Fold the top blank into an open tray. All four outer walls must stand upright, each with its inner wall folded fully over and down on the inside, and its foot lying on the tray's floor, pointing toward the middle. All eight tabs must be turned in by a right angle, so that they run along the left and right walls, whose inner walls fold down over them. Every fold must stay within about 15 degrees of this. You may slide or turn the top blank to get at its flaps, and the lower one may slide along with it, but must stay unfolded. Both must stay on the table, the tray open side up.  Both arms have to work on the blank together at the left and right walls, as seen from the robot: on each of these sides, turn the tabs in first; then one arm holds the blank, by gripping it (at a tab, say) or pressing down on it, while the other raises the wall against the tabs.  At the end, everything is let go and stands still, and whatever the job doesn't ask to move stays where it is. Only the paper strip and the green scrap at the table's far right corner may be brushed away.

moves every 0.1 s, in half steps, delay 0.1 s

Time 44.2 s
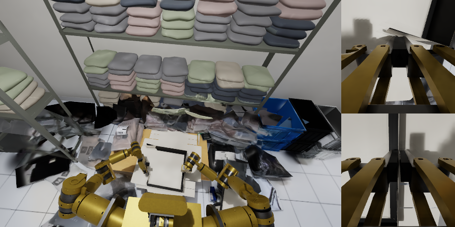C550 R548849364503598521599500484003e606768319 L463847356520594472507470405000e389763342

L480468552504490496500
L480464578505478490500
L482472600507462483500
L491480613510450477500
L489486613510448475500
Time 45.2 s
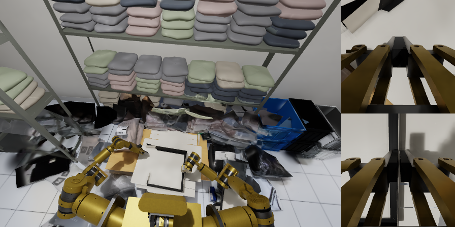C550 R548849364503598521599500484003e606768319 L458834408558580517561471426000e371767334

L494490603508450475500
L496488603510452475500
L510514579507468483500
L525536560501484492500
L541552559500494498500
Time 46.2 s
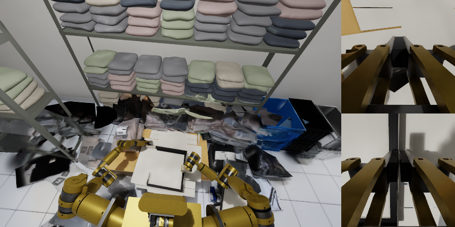C550 R548849364503598521599500484003e606768319 L465844438560567544578464449000e384771333

L469518412
L485514407
L511512409
L529512413
L547514430
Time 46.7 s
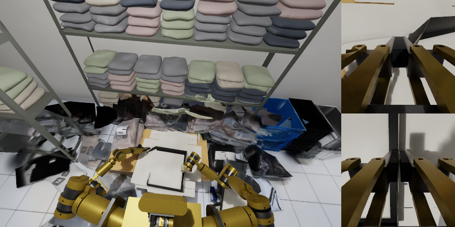C550 R548849364503598521599500484003e606768319 L461846419559567545579464450000e375779316

L554516448
L543512465
L528508476
L513504489
L506502496e512504493
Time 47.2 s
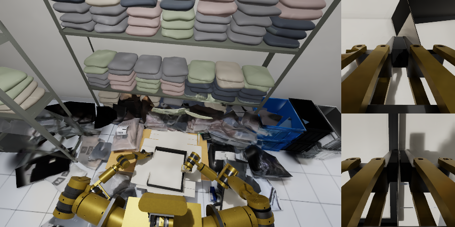C550 R548849364503598521599500484003e606768319 L470849409559568544578464449000e379783308

hold
hold
hold
hold
L480496498492500497506
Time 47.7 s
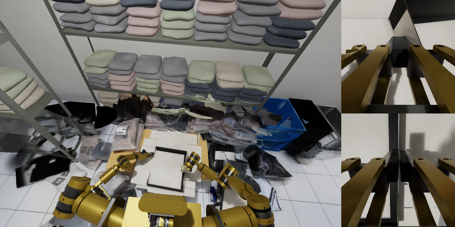C550 R548849364503598521599500484003e606768319 L471848408560567544578464449000e378783308

L463490495486502495500
L436486475477504494514
L422486450469506490507
L408490425463506489511
L406494405457506489505
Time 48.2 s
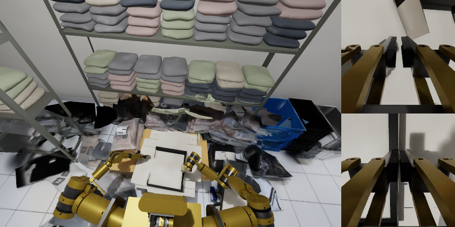C550 R548849364503598521599500484003e606768319 L460847397566570526573447456008e368779311

L406498395457506489513
L406496397457506489510
L406498395455506489515
L408498397457506487510
L419500408461504489513
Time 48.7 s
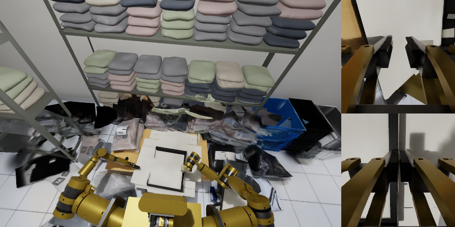C550 R548849364503598521599500484003e606768319 L437845368575565492562425477025e353773311

L430500421465504493508
L456530455482502495505
L481560485
L507552489
L523534490
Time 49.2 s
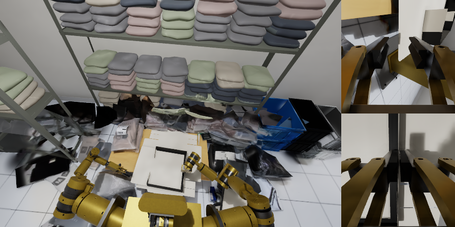C550 R548849364503598521599500484003e606768319 L424854354578559478558419491034e351771312

L541512489
L553496488
L543476489502502500495
L527462492502500500495
L518468495500500500492e499506484
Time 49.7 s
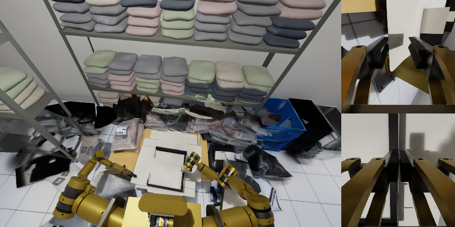C550 R548849364503598521599500484003e606768319 L435852352578559478558419491032e354774310

L513478493500502500492e505506490
L512484497500500498492
L508490497500500500492
L504496498500500500492
L502498500502500500492
